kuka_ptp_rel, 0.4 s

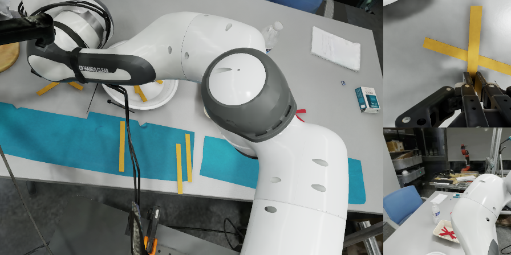R joints 5 79 52 -82 -70 125 -6, 489 483 13, 0 0 -100, -99 13 0, 11. Camera 53 246 865, 45 -17 -88, 27 -91 31

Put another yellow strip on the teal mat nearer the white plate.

PTP_REL {A1 -7.29, A2 -8.15, A3 1.63, A4 -13.46, A5 0.39, A6 1.87, A7 14.70}
GRIP(0.0)
